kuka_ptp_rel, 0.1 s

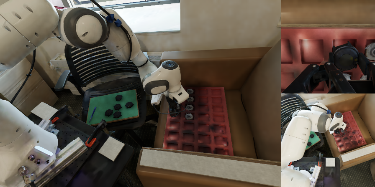R joints -16 78 -9 -85 30 162 24, 547 -280 -235, 2 -1 -100, 95 32 2, 46. Camera 21 -546 545, 52 48 -71, 52 -83 -19

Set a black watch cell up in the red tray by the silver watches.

PTP_REL {A1 -0.02, A2 0.56, A3 -0.01, A4 0.61, A5 0.01, A6 -0.06, A7 0.08}
GRIP(6.1)
